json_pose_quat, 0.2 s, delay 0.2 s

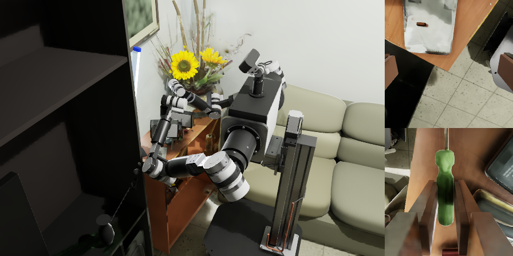R 435 -140 47, 0 0 -100, 100 8 0, 11. L 445 61 102, 6 0 -100, -90 -44 -6, 74. Camera -254 1393 1252, 31 -77 -56, -93 -37 0
{"right": {"position": [0.435, -0.140, 0.047], "rotation": [0.000, 0.677, 0.736, 0.000], "gripper": 0.011}, "left": {"position": [0.445, 0.061, 0.102], "rotation": [0.016, -0.848, 0.529, -0.027], "gripper": 0.074}}

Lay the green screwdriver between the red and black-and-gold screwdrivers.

{"right": {"position": [0.438, -0.160, 0.046], "rotation": [0.000, 0.652, 0.758, 0.000], "gripper": 0.001}, "left": {"position": [0.454, 0.042, 0.090], "rotation": [0.013, -0.841, 0.540, -0.022]}}
